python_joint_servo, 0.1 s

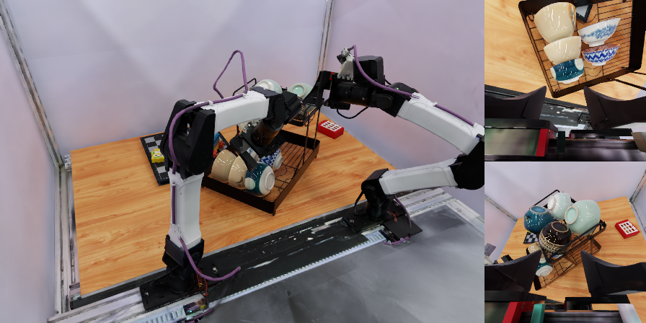R joints 23 38 50 -27 12 21, 255 -223 304, 95 18 -24, 10 -95 -31, 87. L joints -66 98 90 -67 -34 -86, 205 -5 177, 58 3 -81, 34 -92 21, 83. Camera -548 381 775, 74 -33 -58, -40 -92 0
right.servo_j([0.398, 0.660, 0.880, -0.464, 0.211, 0.373])
right.gripper.move(0.087)
left.servo_j([-1.158, 1.715, 1.562, -1.162, -0.588, -1.503])
left.gripper.move(0.083)

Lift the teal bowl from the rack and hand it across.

left.servo_j([-1.210, 1.888, 1.738, -1.356, -0.629, -1.771])
left.gripper.move(0.082)
